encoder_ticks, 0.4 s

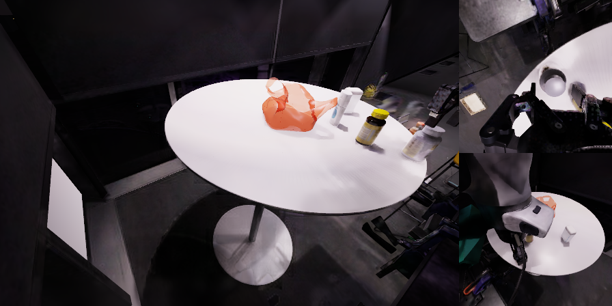R joints -16 -3 -11 -158 -1 152 -1, 345 -176 113, -1 0 -100, 41 91 0, 64. Camera 294 520 332, 65 -44 -62, -54 -84 3
1870,2013,1921,252,2041,3773,2036,64

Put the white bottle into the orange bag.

1878,2054,1925,253,2066,3820,2025,64
